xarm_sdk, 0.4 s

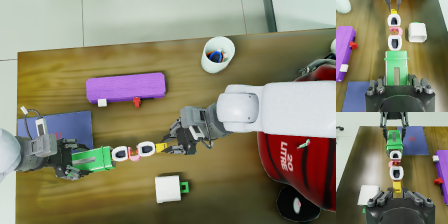R 353 35 123, -4 56 -83, 100 5 -1, 20. L 340 230 89, 3 -52 -85, -100 -7 1, 56. Camera 121 43 1229, 28 -2 -96, -9 -100 0
right.set_servo_cartesian([353.4, 35.3, 123.0, -179.2, -34.0, 92.4])
right.set_gripper_position(187)
left.set_servo_cartesian([339.6, 229.7, 88.6, 179.3, -31.3, -85.7])
left.set_gripper_position(529)

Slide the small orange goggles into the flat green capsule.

right.set_servo_cartesian([351.4, 62.7, 116.4, -179.3, -34.1, 92.5])
right.set_gripper_position(0)
left.set_servo_cartesian([339.7, 229.5, 88.8, 179.4, -31.3, -85.7])
left.set_gripper_position(144)
